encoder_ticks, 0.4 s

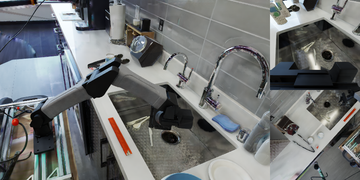R joints -26 144 116 -63 -52 -88, 472 -109 8, 33 71 -62, 89 -45 -4, 43. Camera 92 -619 611, 36 75 -56, 92 -39 8
1755,3683,3370,1326,1456,1043,43

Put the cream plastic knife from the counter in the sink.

1755,3669,3364,1332,1463,1051,44
